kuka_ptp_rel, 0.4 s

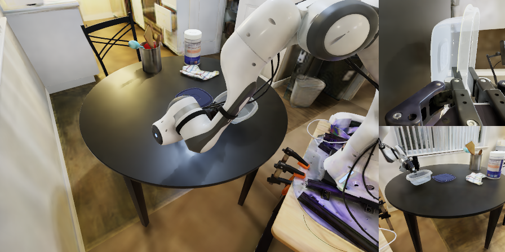R joints 24 48 10 -95 -51 75 -106, 487 71 94, -17 -95 -25, -14 -23 96, 14. Camera 208 678 631, 43 -58 -69, -79 -61 2

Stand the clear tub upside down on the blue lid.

PTP_REL {A1 4.09, A2 -2.71, A3 -5.68, A4 -1.84, A5 -6.95, A6 3.59, A7 29.76}
GRIP(0.2)
